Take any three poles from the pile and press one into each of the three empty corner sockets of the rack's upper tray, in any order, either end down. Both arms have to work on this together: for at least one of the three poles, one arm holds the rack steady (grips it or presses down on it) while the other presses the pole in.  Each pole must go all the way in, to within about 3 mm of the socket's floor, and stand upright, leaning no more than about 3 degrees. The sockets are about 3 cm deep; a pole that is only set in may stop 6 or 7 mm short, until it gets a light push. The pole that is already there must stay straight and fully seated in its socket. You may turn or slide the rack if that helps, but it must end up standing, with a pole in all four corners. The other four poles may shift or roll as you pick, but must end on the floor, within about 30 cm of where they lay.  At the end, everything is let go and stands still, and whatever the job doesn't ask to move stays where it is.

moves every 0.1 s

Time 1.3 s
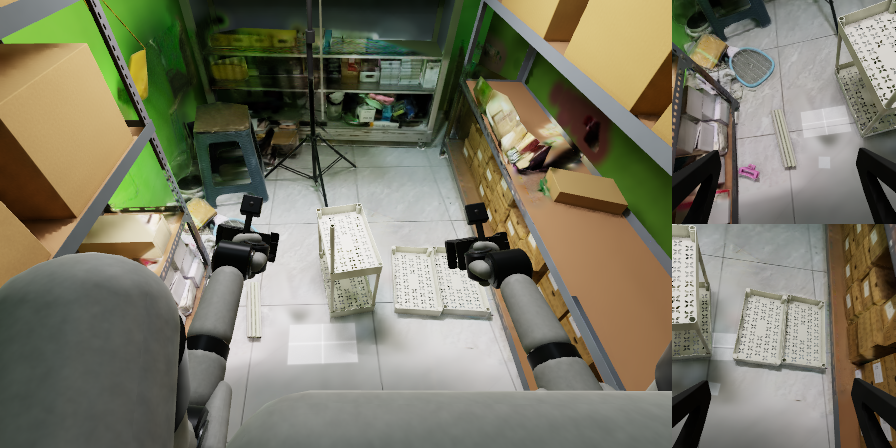C546 R588656382512565575598479502089e579603264 L453652385490564576598521496089e460603266

B505502499
B510503499
L502500501 B514504499
B518505500
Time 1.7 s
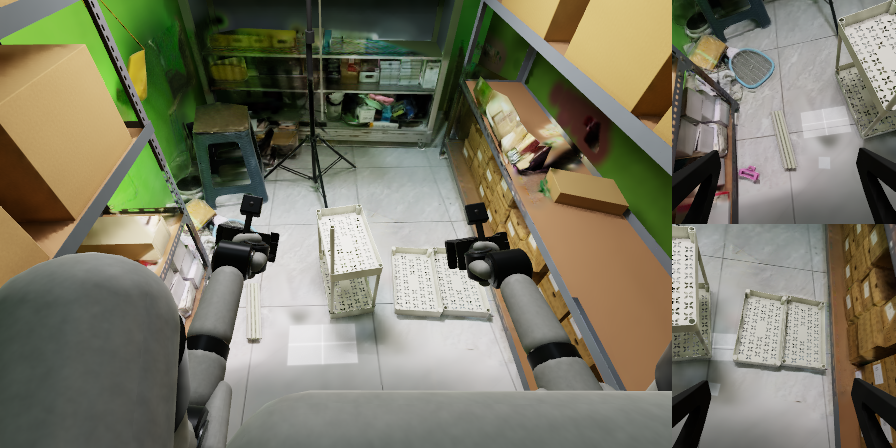C546 R588656382512565575598479502089e579603265 L453652386490564576598521496089e460603267

B519505500
B519505500
B519505500
B519506500
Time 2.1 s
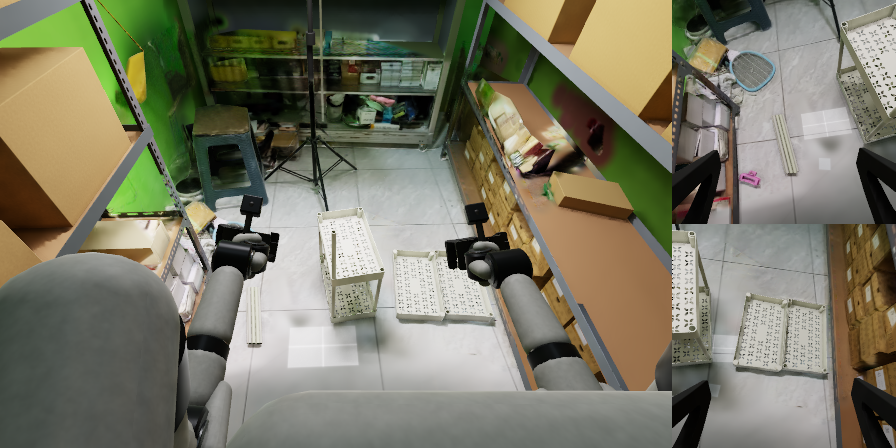C546 R585658386512565575598479502089e575605269 L450654390490564576598521496089e457605271

B519506500
B519506500
B519506500
B518505500
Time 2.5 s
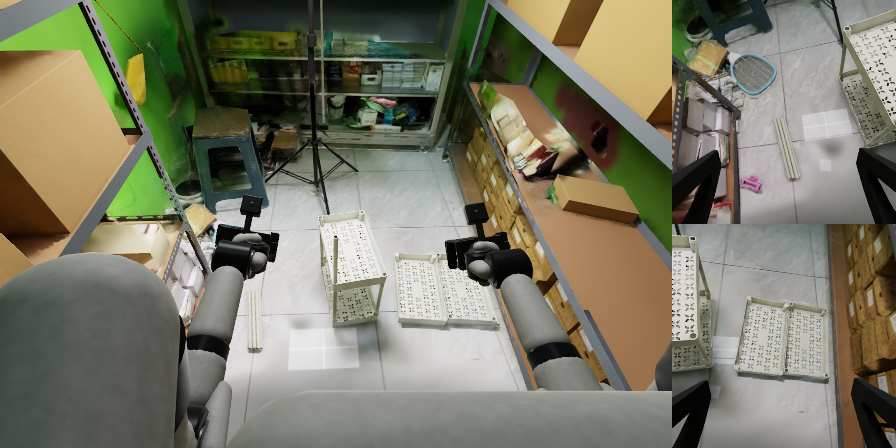C545 R579655390511565575598479504089e571603272 L444652392489564576598521497089e452602273

B518505500
B518505500
B519506500
B519506500
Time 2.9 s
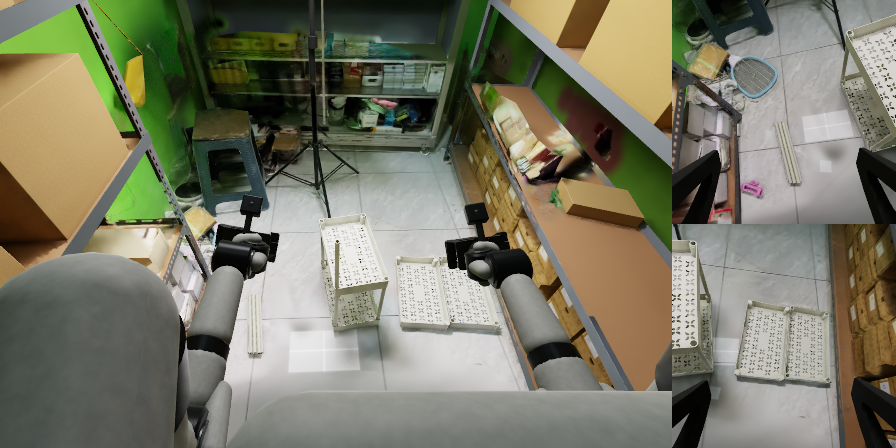C546 R584657384512565575598479503089e575605266 L449654386489564576598521496089e457604268

B519506500
B519506500
B519505500
B519505500
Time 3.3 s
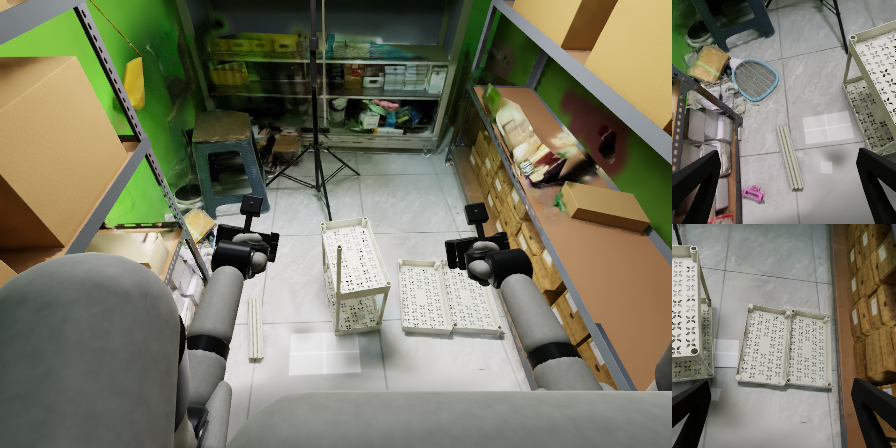C546 R584656385512565575598479503089e576604267 L450653387489564576598521496089e457603269

B519505500
B519505500
B519506500
B519506500
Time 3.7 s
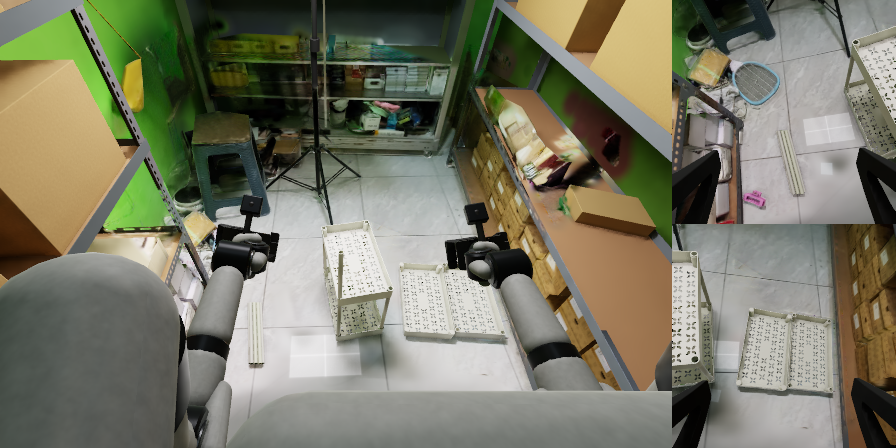C546 R582657385512565575598479503089e573605267 L447654387489564576598521496089e454604268

B518506500
B518506500
B518505500
B519505500
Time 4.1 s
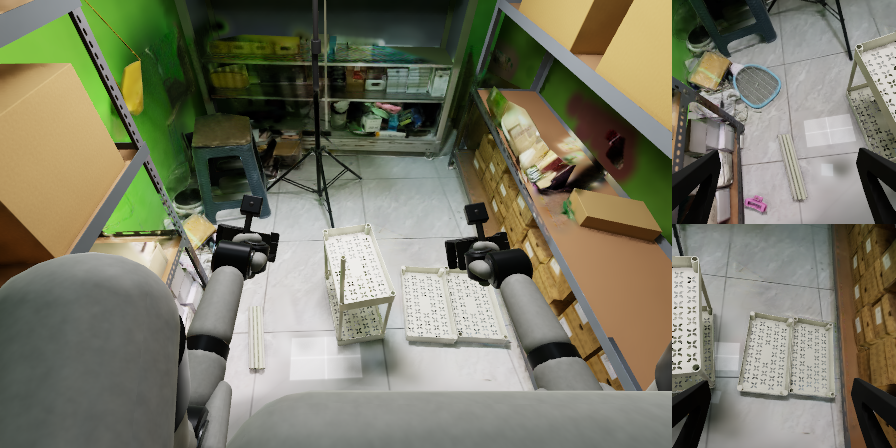C546 R584658387512565575598479503089e576606269 L450655389489564576598521496089e457605270

B519505500
B519505500
B519506500
B519506500
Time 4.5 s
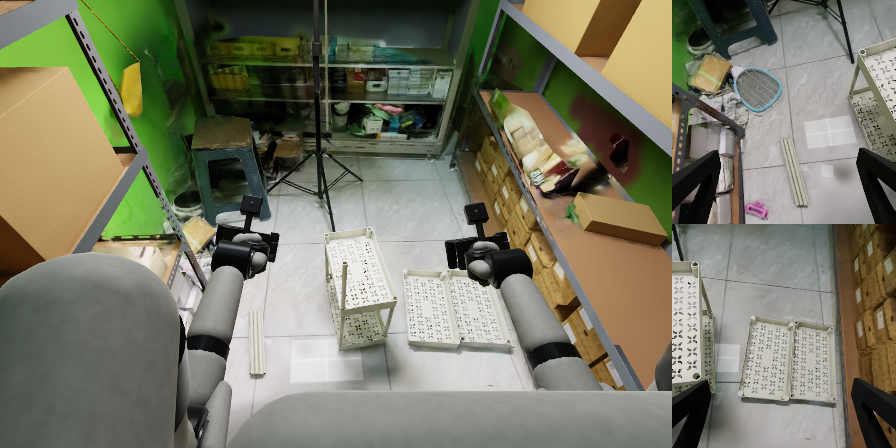C546 R589657386511565575598479504089e582604268 L455654387488564576598521497089e463604268

B519506500
B519506500
B519505500
B519505500
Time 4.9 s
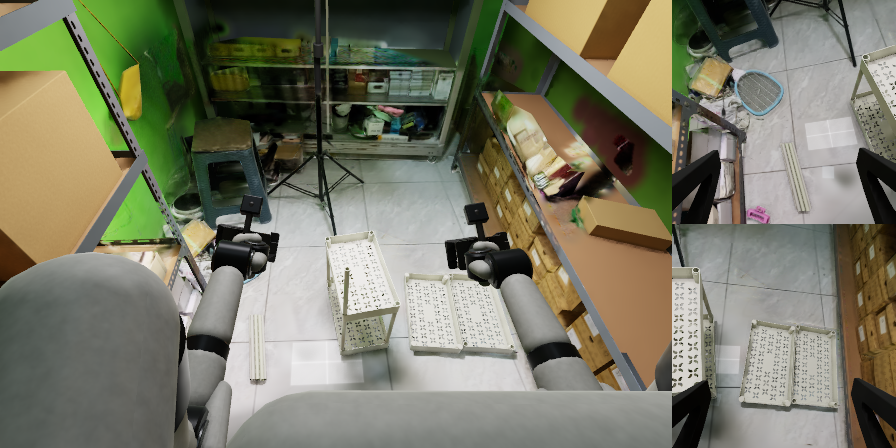C546 R585656386512565575598479503089e576604268 L450653389489564576598521496089e457603270

B519505500
B519506500
B518506500
B518506500
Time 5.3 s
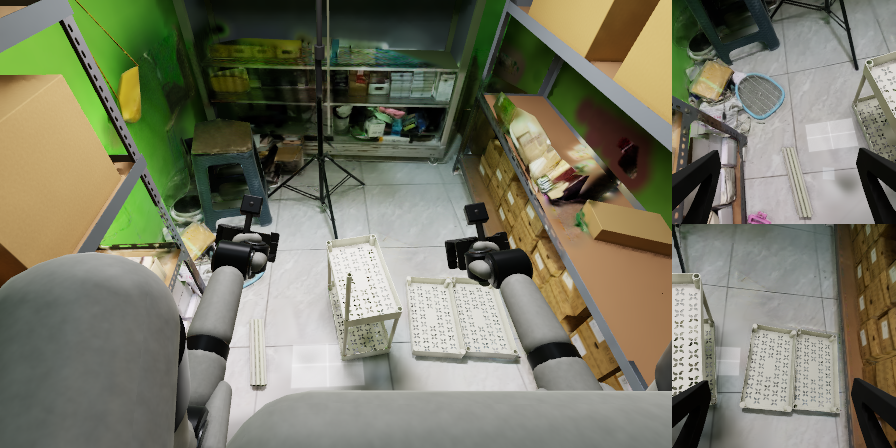C545 R578656388511565575598479503089e570604270 L443653390489564576598521497089e452603271

B518505500
B519505500
B519505500
B519506500
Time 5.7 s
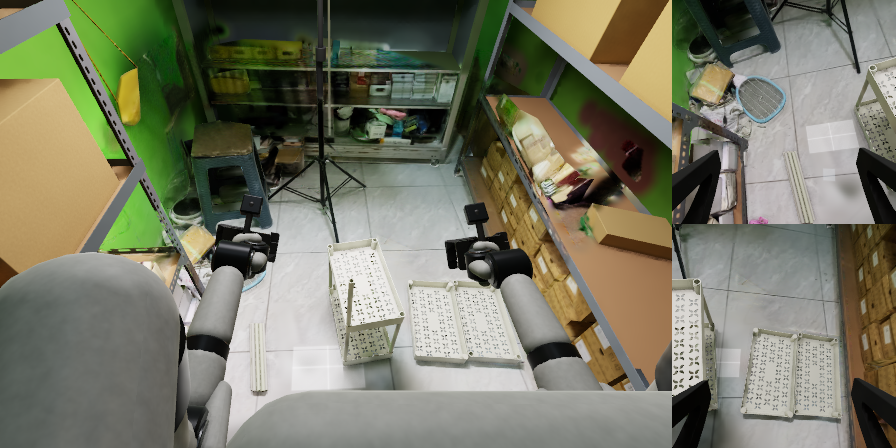C545 R581656385512565575598479502089e572604267 L447653388490564576598521496089e454603269

B519506500
B519506500
B519505500
B519505500
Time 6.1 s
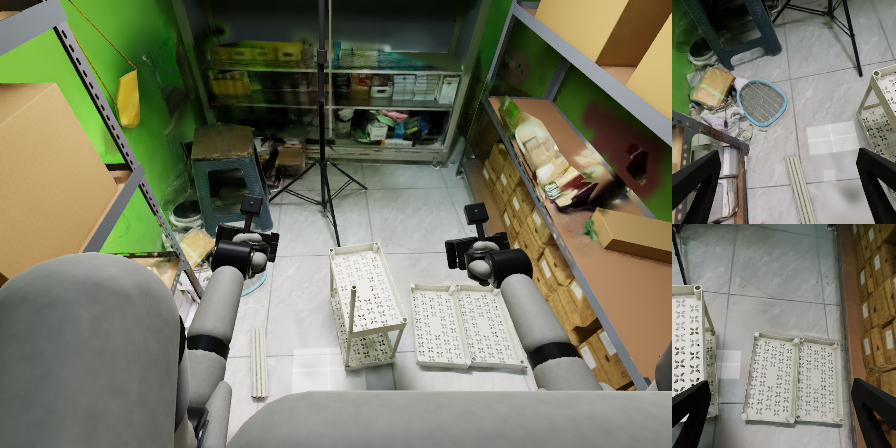C546 R583657382512565575598479503089e575604264 L449653385489564576598521496089e456604266

B519505500
B519506500
B519506500
B519506500
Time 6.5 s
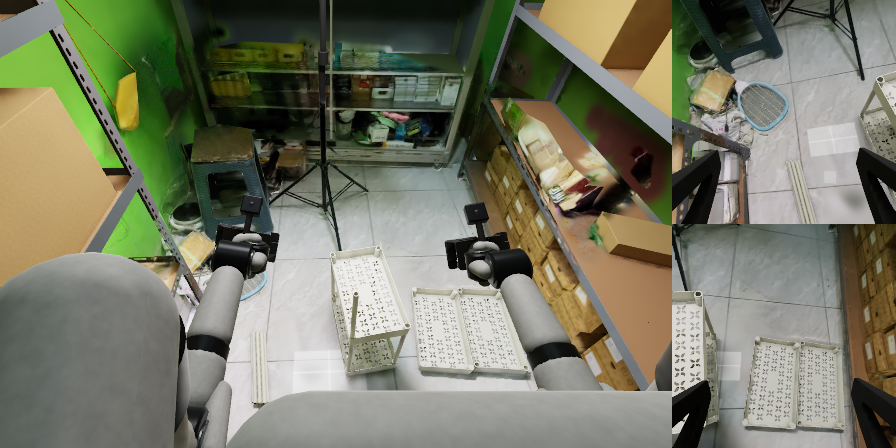C545 R583657387512565575598479503089e574604269 L448653389489564576598521496089e456604270

B518505500
B518505500
B518505500
B519506500
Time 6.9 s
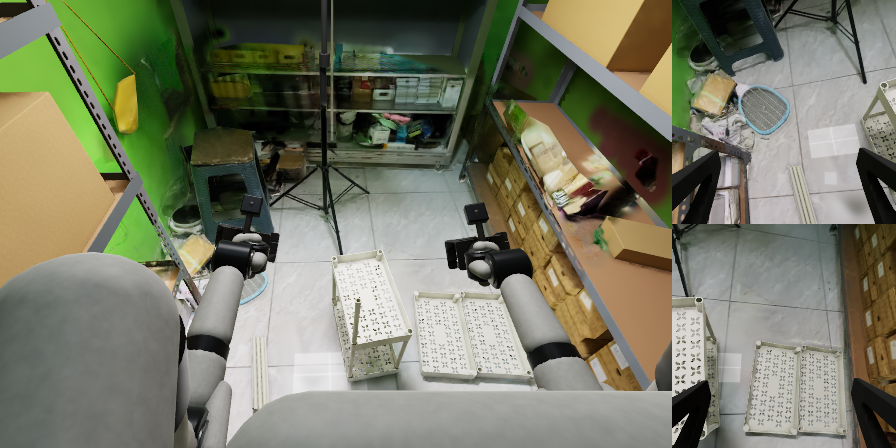C546 R585660384512565575598479503089e576607266 L450656386489564576598521496089e457607267

B519506500
B519506500
B519505500
B519505500
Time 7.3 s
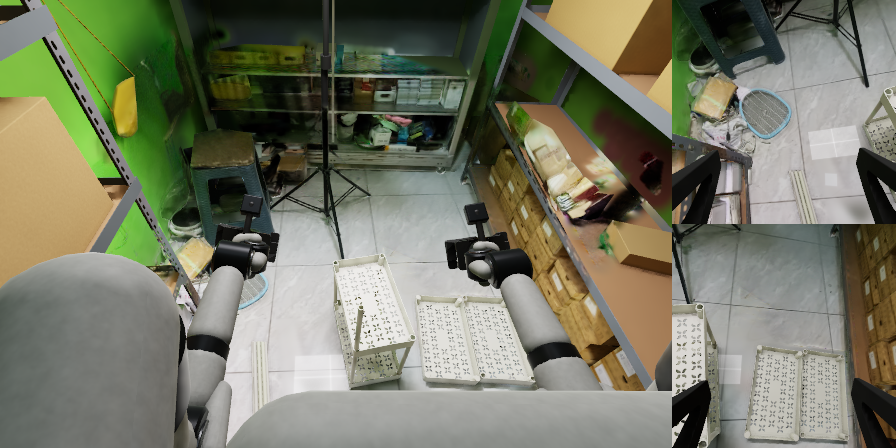C546 R581657383511565575598479503089e573604265 L446653385489564576598521497089e454604266

B519505499
B519506500
B519506500
B519506500
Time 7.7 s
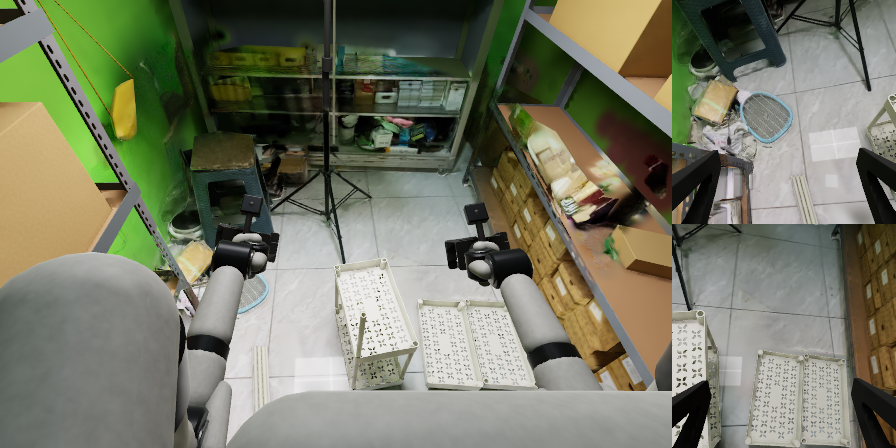C545 R584655386512565575598479503089e576603268 L450652389489564576598521496089e457602270

B519506500
B519505500
B518505500
B518505500
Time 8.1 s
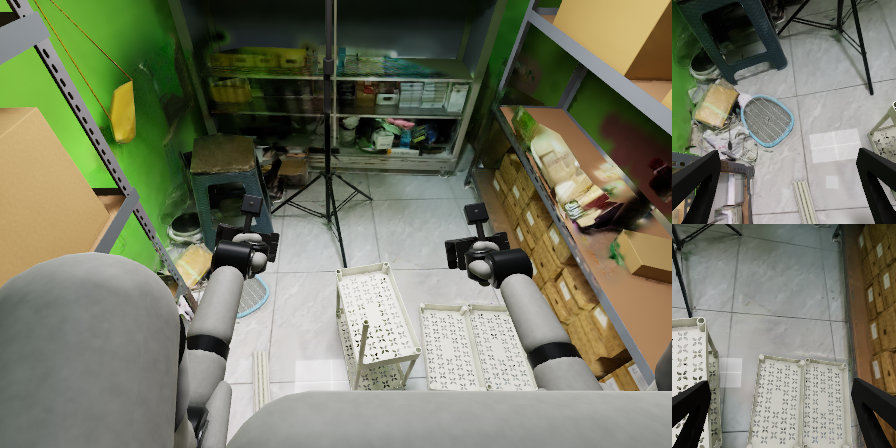C546 R585656387512565575598479503089e576603269 L450652390489564576598521496089e458603271

B518505500
B519506500
B519506500
B519506500
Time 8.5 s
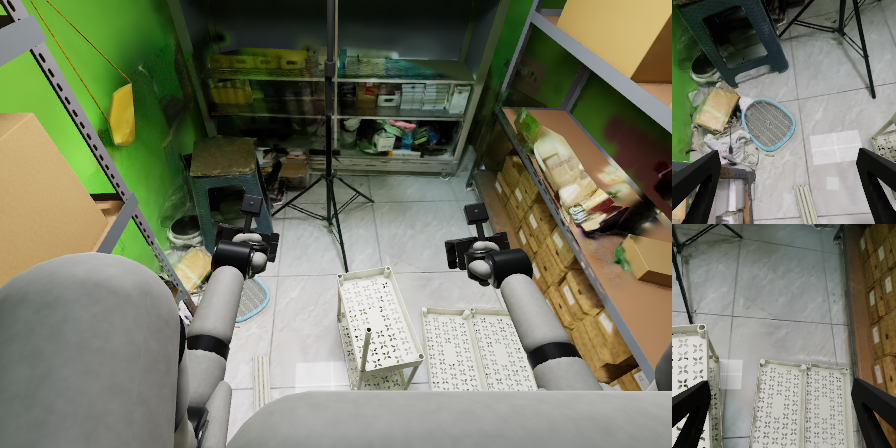C546 R584656386512565575598479503089e575604268 L449653388489564576598521496089e456603269

B519506500
B519505500
B519505500
B519505500
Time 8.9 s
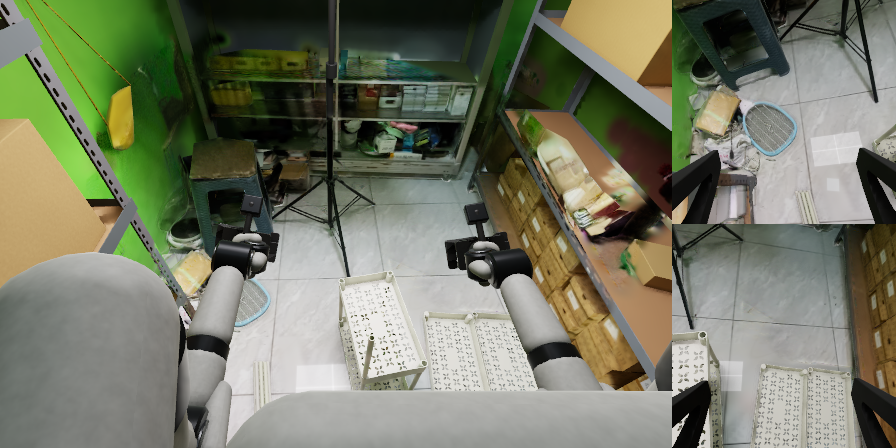C546 R585656385513565575598479502089e575603267 L450652389490564576598521495089e456603270

B519506500
B519506500
B514504500
B509503500
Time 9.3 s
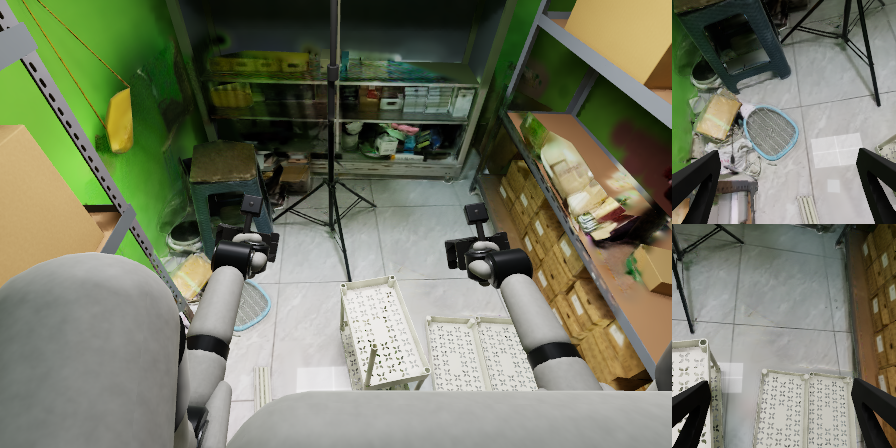C547 R583661383511565575598479504089e575609264 L448658384489564576598521497089e456608265

hold
hold
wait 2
R499510497502497501500 L498515496498499499500
R498519495504494503500 L497530491495499498500
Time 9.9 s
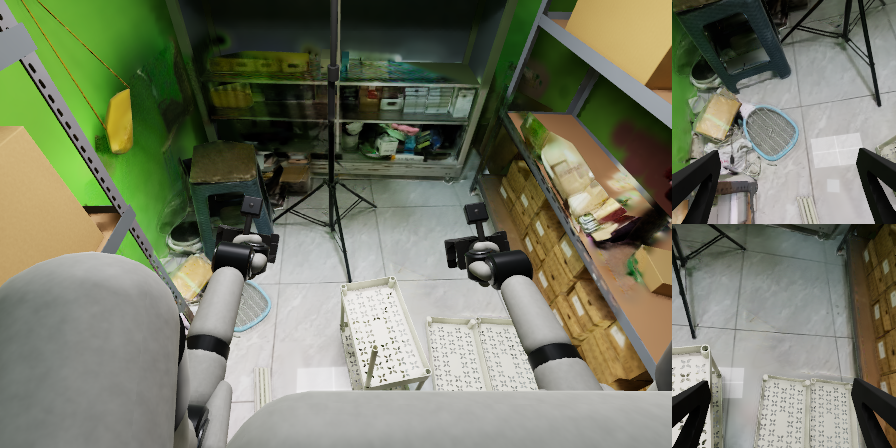C547 R582662383508562578598480506089e575609264 L448661383489565575598520497089e457608265

R499522492503495503500 L497529491495499498500
R500524489502495502500 L496526492496499498500
R499521492505493503500 L496529493496498498500
R500524491505492503500 L496535491494498498500
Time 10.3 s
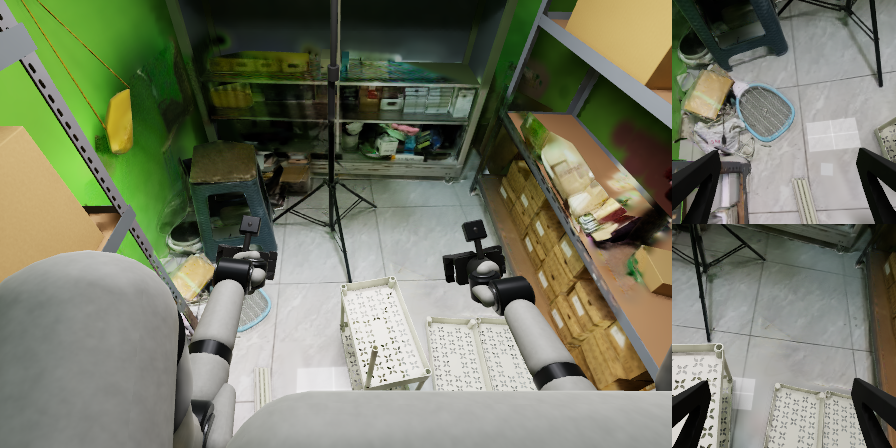C547 R580670380498557582598484513089e576610261 L446675378488571569598518498089e458608267

R501518491502495502500 L498522494496499498500
R500518490502495502500 L498519496497499498500
R498516492505493503500 L496524496497499498500
R500520489505492503500 L496534490494498498500
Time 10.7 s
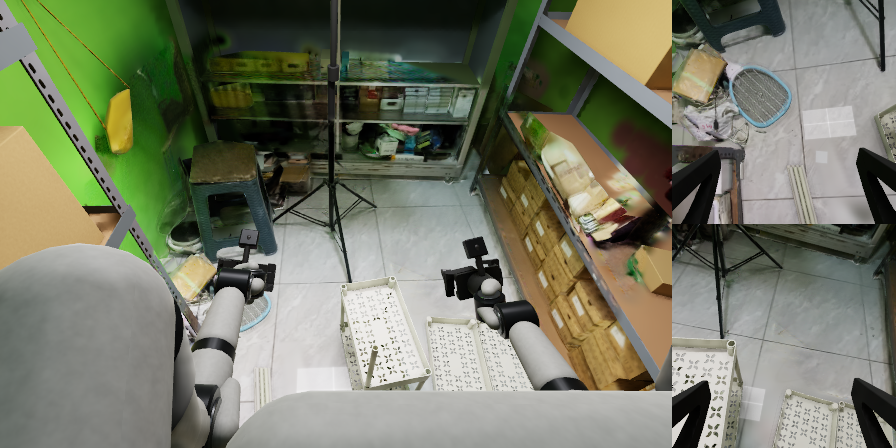C547 R579678377489552584597487521089e577610260 L444685375489575565599515499089e460606271

R501514492503495502500 L498522493496499498500
R500513491503495502461 L499520495497499498500
R497513490505493503461 L497523497497498498500
R498518486504492503475 L495530492494498498500
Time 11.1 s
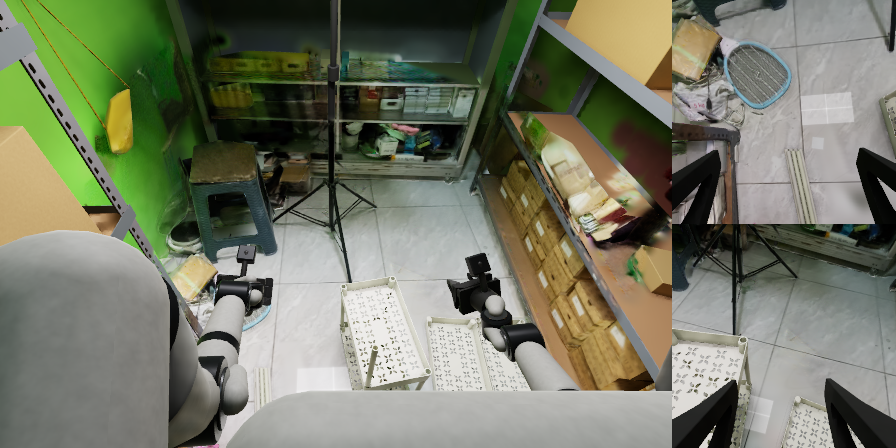C547 R579684372479547586595489529051e577610260 L441697370488580559599513502089e462603277

R498511492502495502495 L502518496497499498500
R499504498 L508502505
R497502499504496502500 L506508507500500497460
R496510491506493504500 L500525495496499497460
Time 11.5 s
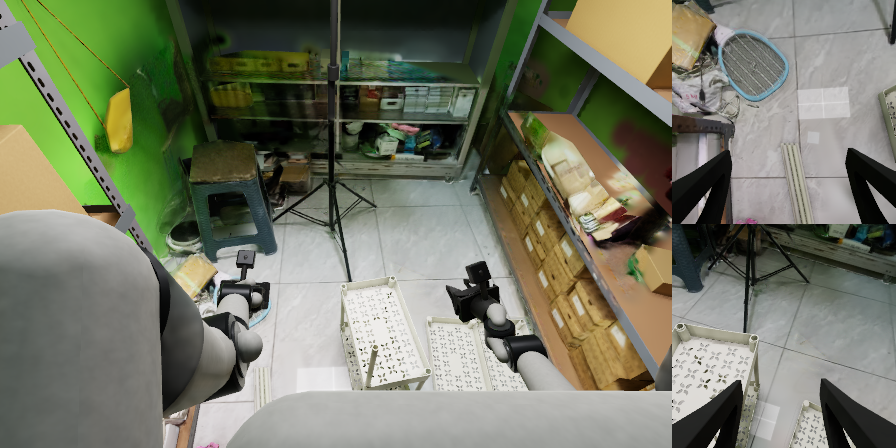C547 R577685370472543586593491535048e577611260 L441700371490582557599511503064e465598285

R498521482505492505500 L499539485493498497462
R502522483501495503500 L500532487494499498483
R502515491 L503519495497500498500
R499509493502496502500 L501521495497499498500
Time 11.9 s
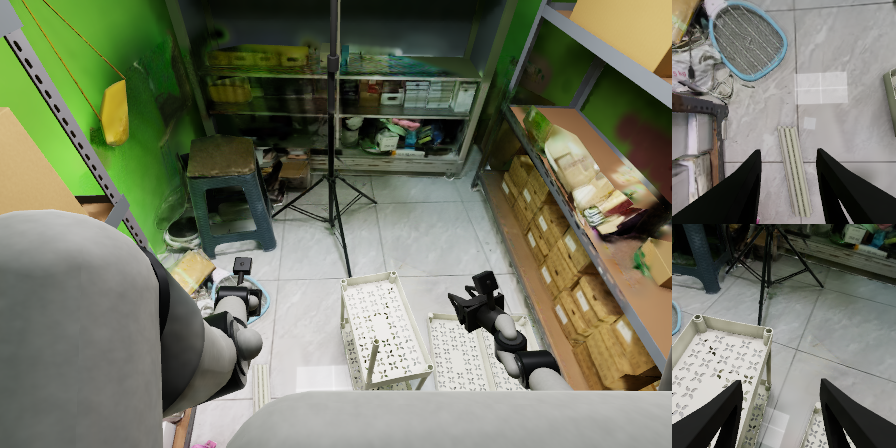C546 R577682366466540585591493540048e578610256 L440702368491586551600509503036e464597287

R497512488504493504500 L499530491495498498500
R498523479504492504500 L497537485495498497500
R500524482501496503500 L500529492496498497500
R502514492 L500517496497499499500
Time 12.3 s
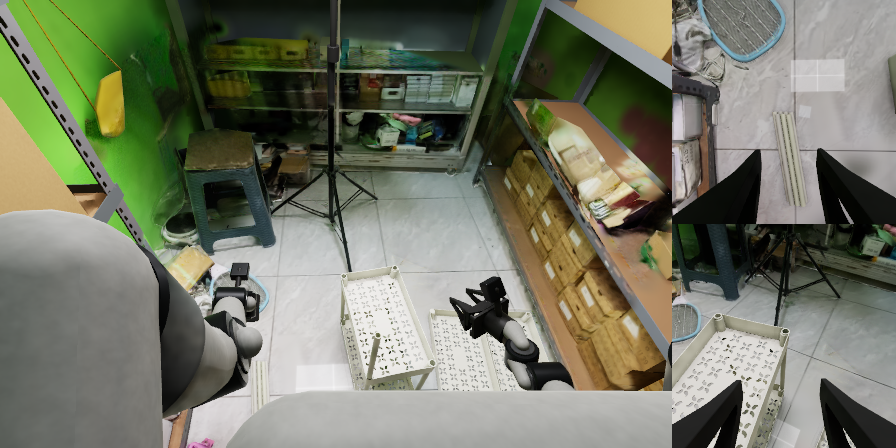C546 R581673362458534584589496546048e585603253 L444697366493589545600506504036e469590290

R500512491502496502500 L498521495497498499500
R499514485504492504500 L497527491496498498500
R502513487503495503500 L498525492496498498500
R501519484501496503500 L498528491495498498500
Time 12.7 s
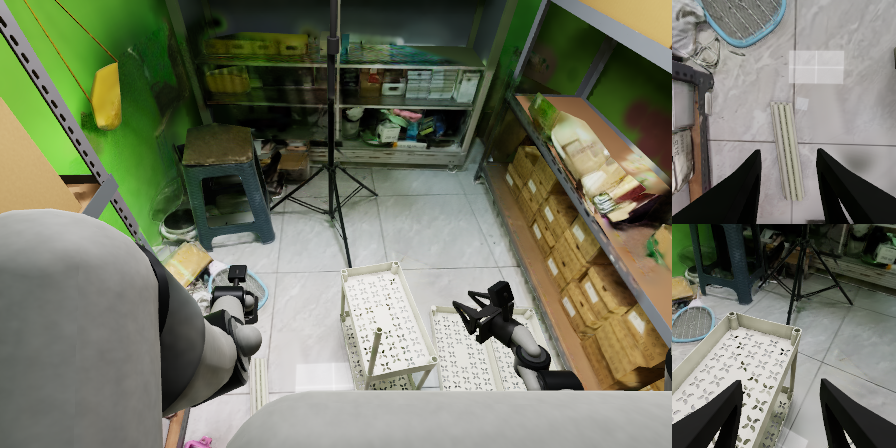C545 R579670360450530581585497553048e587603252 L442698362492591542600505508036e469590289

R499512490502496502500 L498521494497499498500
R501517486502495502500 L497527491496498498500
R500519481504493504500 L497531487495497497500
R501517485502495503500 L498525491496498498500
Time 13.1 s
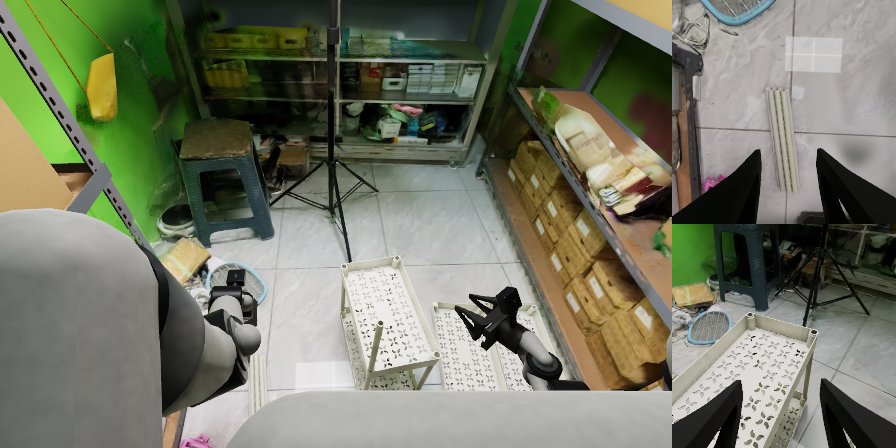C546 R572672355444524579582499558048e580607249 L437705364495593536600502507036e461594294

R501522483501496503500 L497527492496498498500
R501513489501497502500 L497520494497498498500
R503517487502496502500 L495527490495498498500
R503522483504494502500 L494531486495498499500
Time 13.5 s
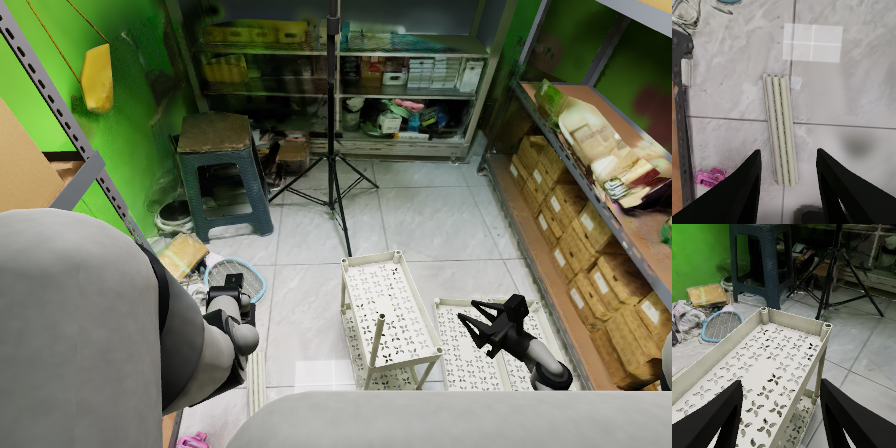C546 R578673345437519575577500564048e589610241 L442709353496595531599501511036e467597287

R503519487502496501500 L495525491496498499500
R502522486501497502500 L496528491495498498500
R502513492502498502500 L497521494496498498500
R504520489502497502500 L495526491495498499500
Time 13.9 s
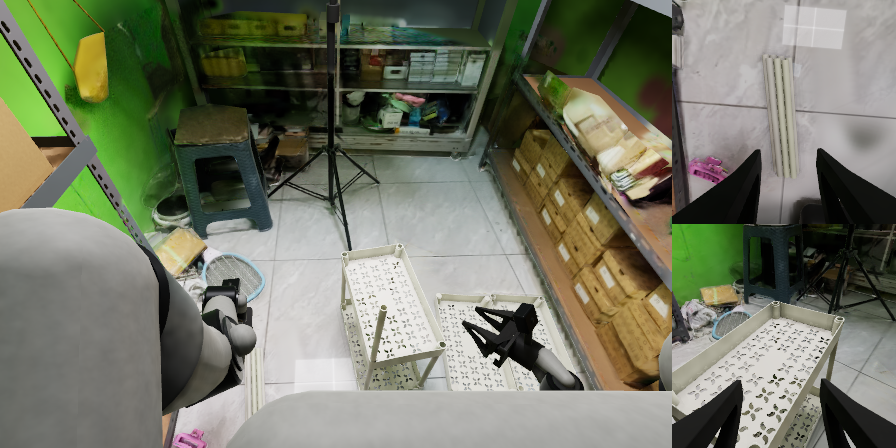C546 R575667341433516572573500568048e588605240 L438705349497597524599500514036e464593287

R503526485503496502500 L495530488496498499500
R503521489501497501500 L496524491496499499500
R503521490501497501500 L496528488494499499500
R502513494502498501500 L497521491496499499500
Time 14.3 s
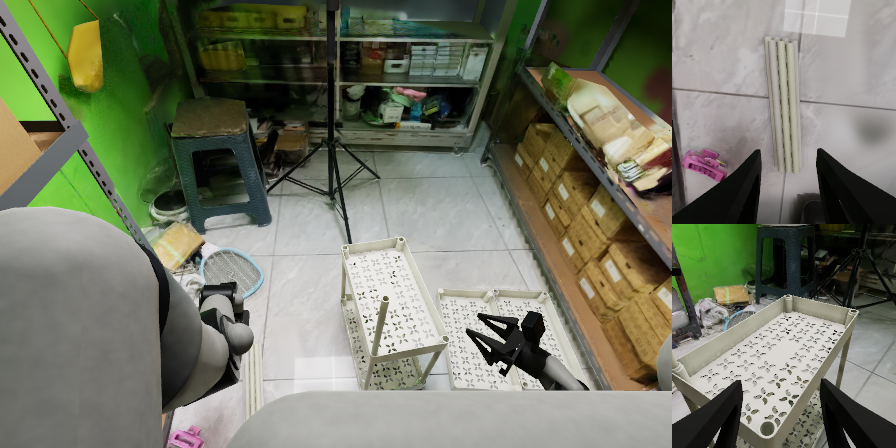C546 R574665338430513570570501571048e587604240 L436705348497598519599500515036e462592289

R504522492502498501500 L496527490495499499500
R503528490502498501500 L496531484495499499500
R503522493 L497525490495499499500
R501522494501498502500 L497528488494498499500
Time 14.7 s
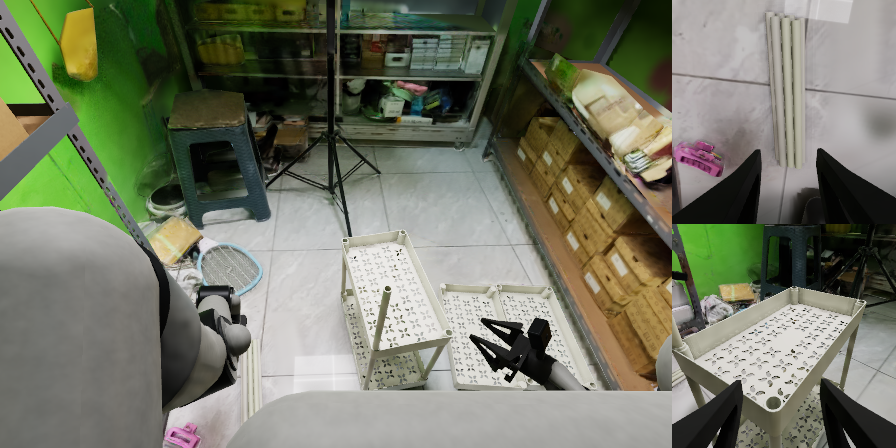C546 R579664336427510568568500573048e591604240 L439706344499599513599499517036e465592290

R502516496 L498521492496499499500
R504524496 L497526490495499499500
R503527497501499500500 L497531484495499499500
R502521498 L498525490495500499500
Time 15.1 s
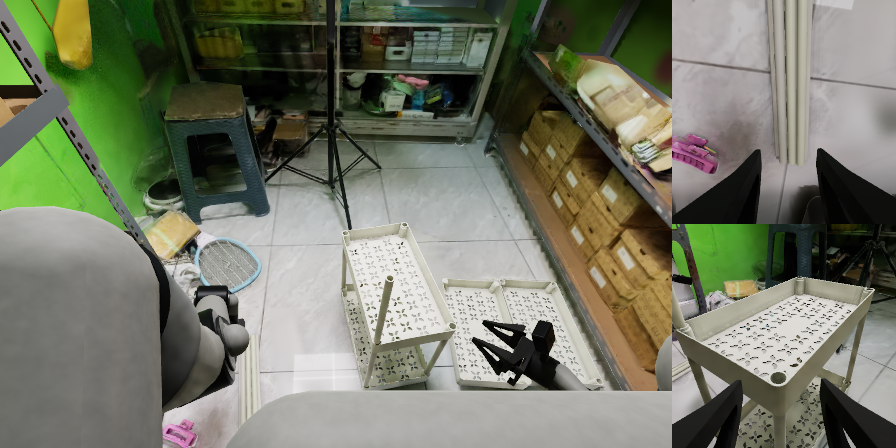C546 R577664332426510566567501575048e590604238 L436707338500600507598499518036e463592288

R502523497 L498528488493500499500
R502517499 L498521493495500500500
R505526499 L498526490494500500500
R504531499500500500500 L499530486495500499500
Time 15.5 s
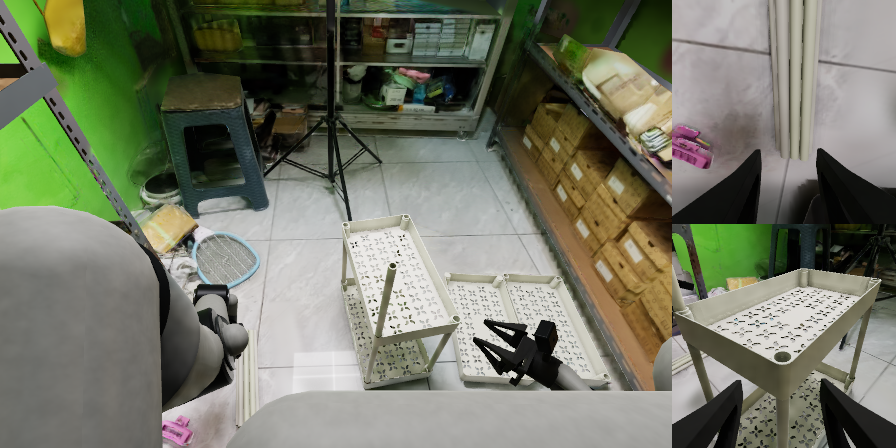C546 R580662333425510566566500575048e594603238 L440705336501600499598499518036e465591291

R503523500 L499525490495500499500
R500522501 L498527489494500499500
R501517501 L499521492496500500500
R504525500 L499526489494500499500
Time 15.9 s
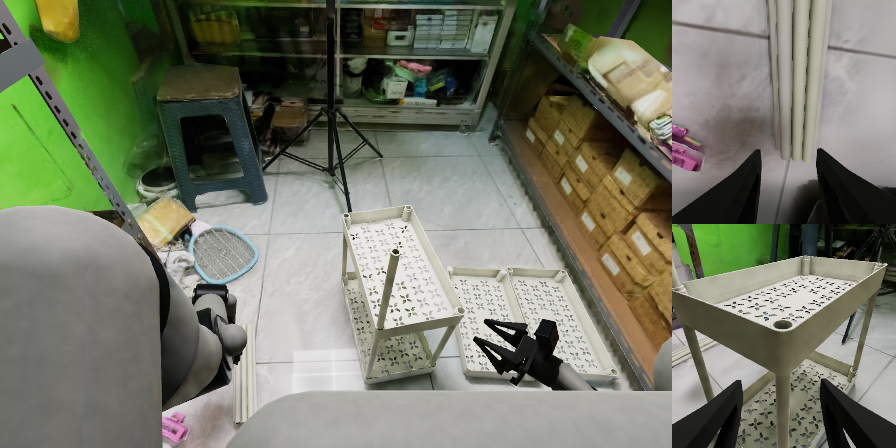C546 R576660335425509565565500576048e590602239 L437705334502600494598499519036e461591292

R503530500 L500530483494500499500
R503522501 L500525489494500499500
R502522501 L500526488493500499500
R503518502 L499521494496500500500
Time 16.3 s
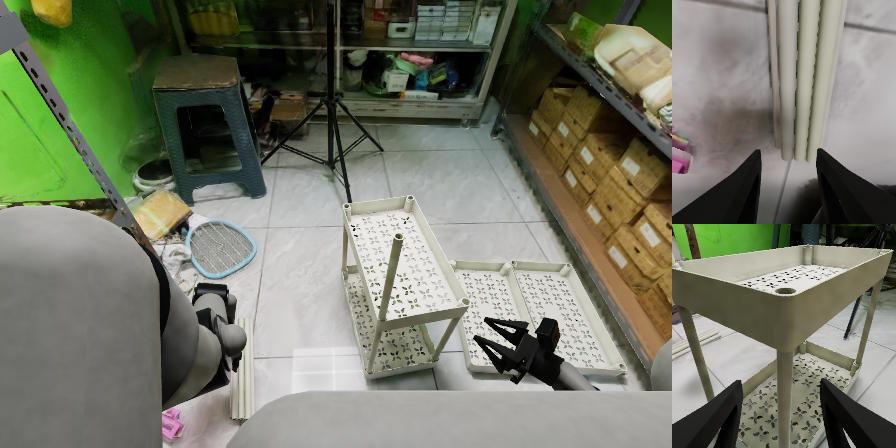C545 R569659332424508564564500577048e586602234 L431705324504599486598499521036e455591288

R505523501 L499521493496500500500
R504520501 L500521491495500500500
R503519501 L500520491495501499500
R503517500 L500517493497501499500
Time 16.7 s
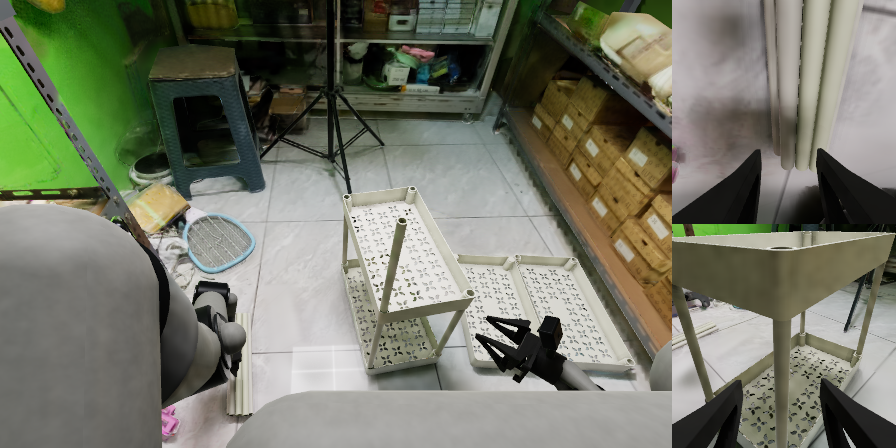C546 R577660333424509565565500576048e593604235 L439706324505598480598499519036e462593291

R503515500 L498513494497500500500
R503511501 L498510495
R503510501 L498510495
R503508501 L499509496498500500500
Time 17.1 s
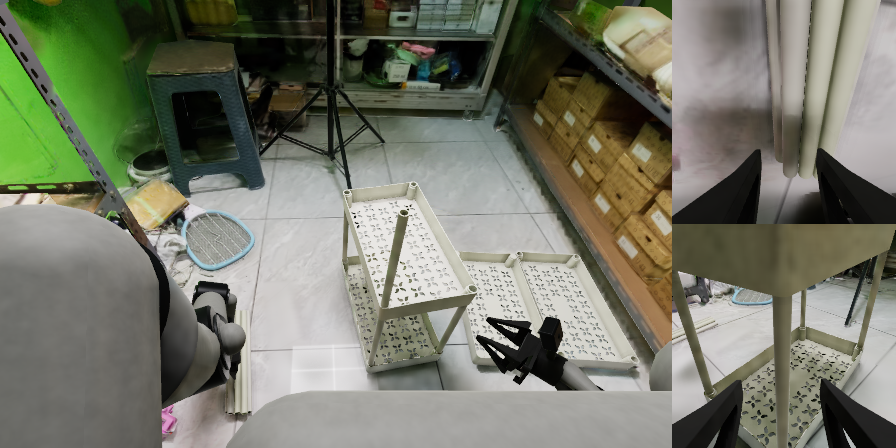C545 R579662332424509565565500576048e595605234 L441707321505597478598499520036e464595290

R502507501 L500509494497500499500
R502508501 L500509495
R503507500 L498506497
R502504500 L498503498
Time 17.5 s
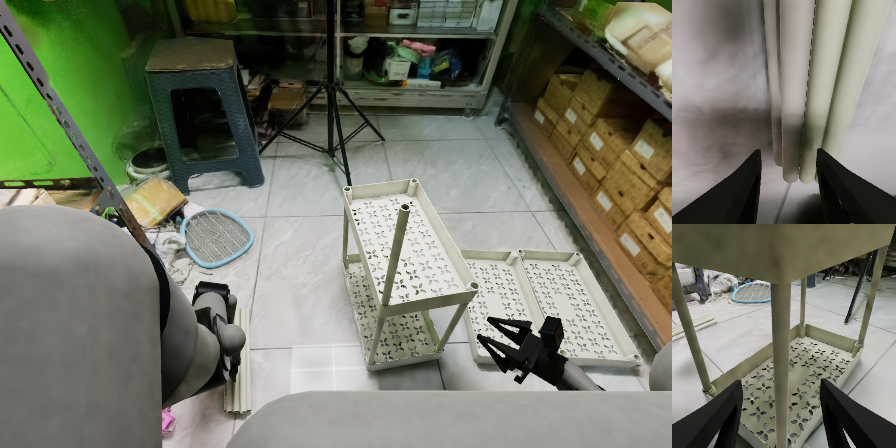C546 R580660333425509565566500576048e595604234 L441705321506597476598499520036e464593291

L499502499
hold
hold
L500502499
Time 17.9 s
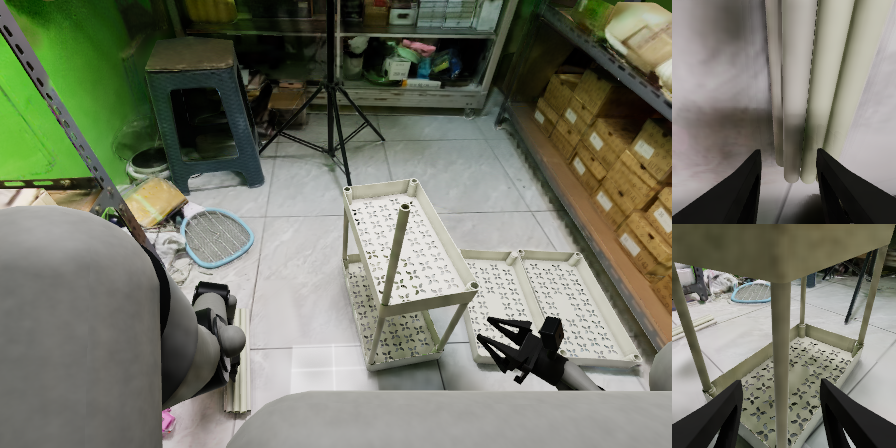C546 R580660333425509565566500575048e595604234 L440705321506597476598499520036e464593290

hold
hold
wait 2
R497500504 L501507500
R494500507501501501500 L501513499499501500500
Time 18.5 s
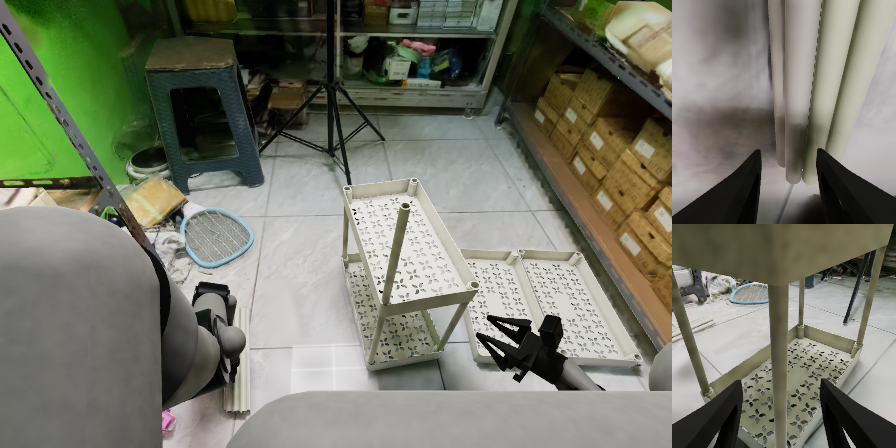C546 R577655331425508566566500575048e593600231 L439702317506597476598499520036e462590287

R490500510 L501514500
R489504509 L500511501
R487503510 L500508501
R486502510 L501508499
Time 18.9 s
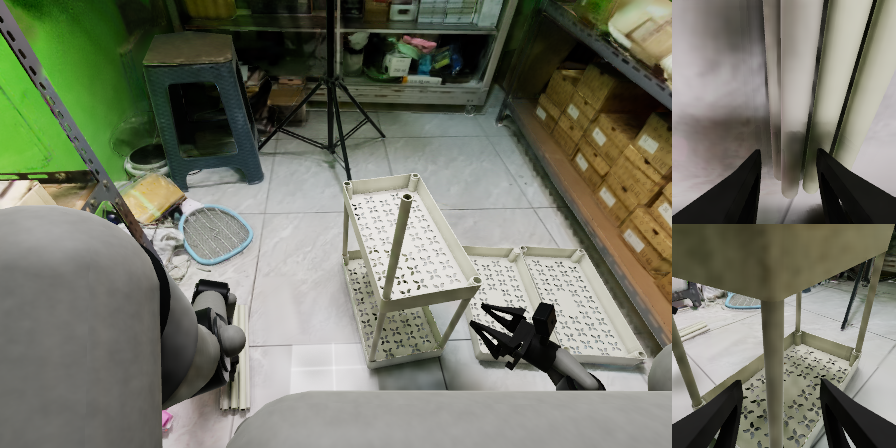C546 R571654337426508567567500574048e591603232 L436704320505597475598500519036e460593289

R487502509 L501508499
R492499507 L500505499
R493502505 L500504501
R492503504 L501503501
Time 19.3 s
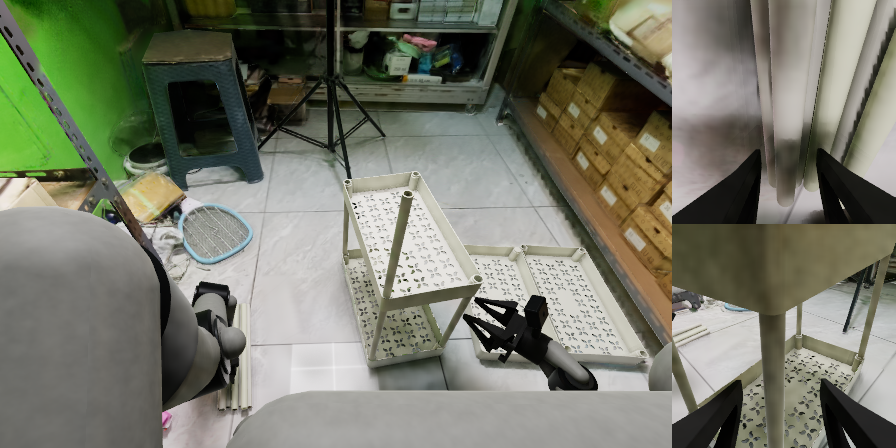C546 R571652337426507566566500575048e594603231 L438704316505597475598500520036e462593287

R491502505 L501503501
R492501505 L500503501
R492501506 L499503501
R492502505 L500503502
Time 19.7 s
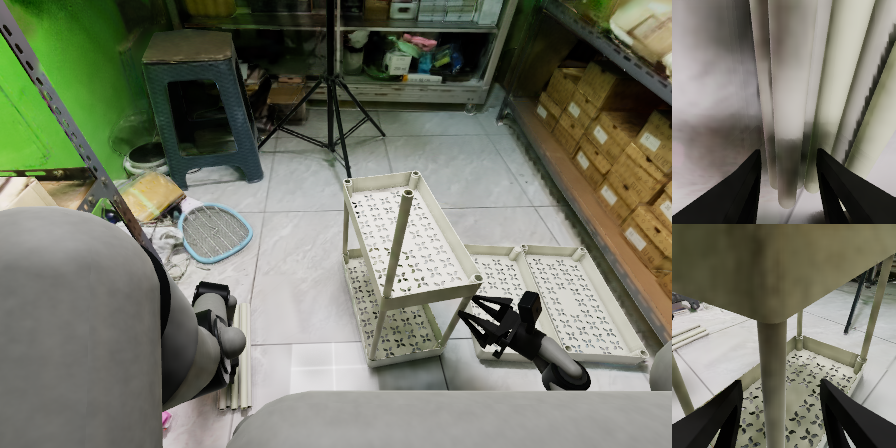C546 R568652339425508566566500575048e593603232 L438704316505597475598500520036e462593287

R494502503 L500502502
R497501501 L500502501
R498502500 L500502501
R498502500 L500502501
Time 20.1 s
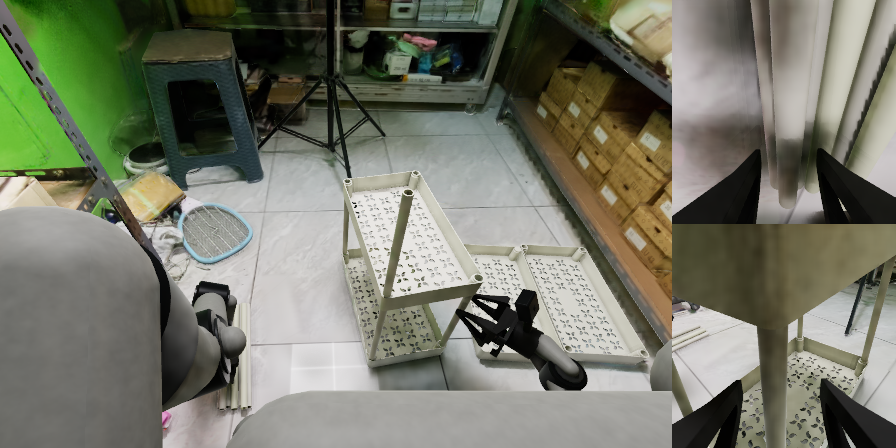C546 R568652340425507566566500575048e593603233 L438704316505597475598500520036e462593287

R498502500 L500502501
R498502500 L500502501
R498502500 L500502501
L500502501
